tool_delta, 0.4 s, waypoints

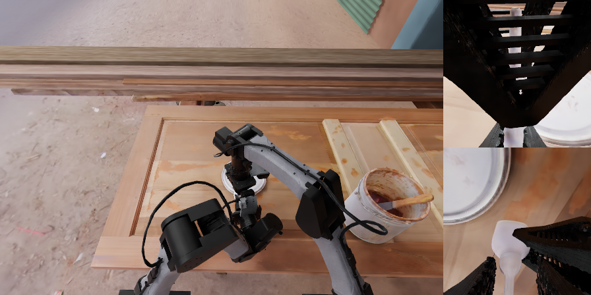R 57 695 412, 1 100 -2, 40 -2 -92, 33. L 58 737 406, -24 16 96, 97 1 24, 12. Camera 809, 0 76 65, 100 0 0

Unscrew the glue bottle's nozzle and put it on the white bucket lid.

R500496504500500500499 L500500500500500500488
